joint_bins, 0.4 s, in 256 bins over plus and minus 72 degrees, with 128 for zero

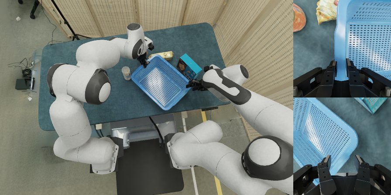R joints 30 -31 -65 -163 1 140 -61, 331 -329 154, 12 48 -87, -21 -84 -50, 48. L joints -13 28 -14 -110 -4 133 -18, 538 -37 105, -13 -12 -98, -74 -64 18, 17. Camera -5 -37 1078, 30 -1 -95, -6 -100 -1

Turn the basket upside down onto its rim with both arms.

128 128 128 128 128 128 128 144 129 121 129 116 123 135 120 1
